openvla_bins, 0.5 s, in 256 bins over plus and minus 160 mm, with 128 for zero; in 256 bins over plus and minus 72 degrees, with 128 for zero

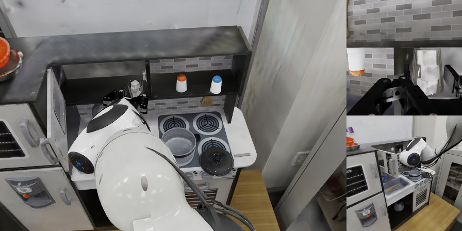R -120 -75 904, 25 -53 81, -97 -20 16, 52. Camera 858, 0 -67 -74

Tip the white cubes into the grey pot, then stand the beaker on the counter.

128 128 128 128 128 128 11
